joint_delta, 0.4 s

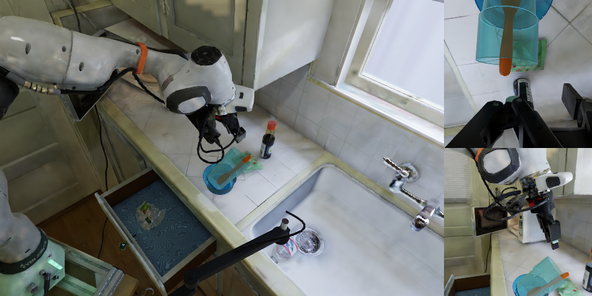R joints -37 11 -4 -111 11 140 -14, 528 -430 192, 31 -12 -94, 55 83 7, 45. Camera -113 -658 827, 64 27 -72, 40 -92 1

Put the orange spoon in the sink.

R447589507602579443390499
